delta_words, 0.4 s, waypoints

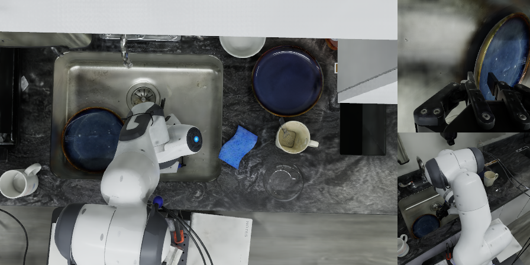R -230 1472 38, -65 76 1, -76 -65 1, 28. Camera 1509, 0 100 4, 100 0 0

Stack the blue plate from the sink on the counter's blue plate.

R left 11 down 17 away 2 tipaway 0 open 1
